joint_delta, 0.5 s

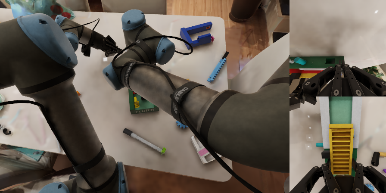R joints -38 -124 -83 -64 93 36, 521 158 76, -3 1 -100, 25 -97 -2, 71. L joints -62 -128 -92 -64 45 -71, 695 301 45, 19 -68 -70, 97 26 0, 6. Camera 84 12 758, 45 15 -88, 16 -98 -8

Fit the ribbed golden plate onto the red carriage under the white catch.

R509520466514501509459 L500500500500500500501
